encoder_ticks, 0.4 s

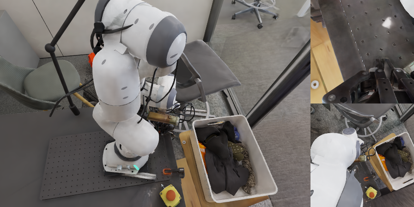R joints 47 4 0 -172 -24 146 -3, 132 101 137, -16 -48 -86, -95 31 0, 10. Camera 76 -287 1028, 5 56 -83, 100 -9 0
2577,2099,2043,91,1775,3706,2018,10

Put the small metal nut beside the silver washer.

2576,2043,2047,86,1805,3659,1984,0
